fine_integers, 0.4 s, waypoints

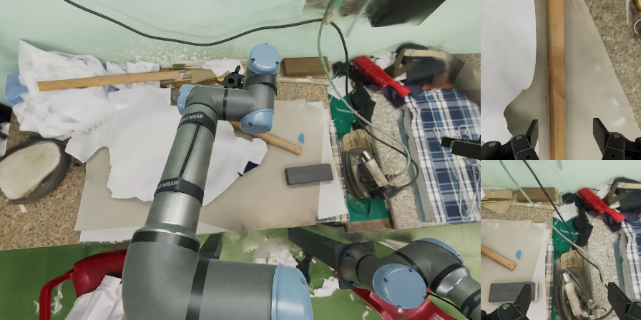R 374 -364 420, 48 0 -88, 1 -100 0, 88. L 591 75 128, 1 3 -100, 89 -46 0, 67. Camera 276 162 849, 20 -5 -98, -8 -100 4
37367,-36354,42041,-30419,-130,-7826,8760,59074,7525,12802,-26696,-16217,-417,6696

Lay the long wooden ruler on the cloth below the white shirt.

37368,-36355,42044,-30419,-130,-7827,8760,58927,7698,2867,-26676,-16221,-430,6757
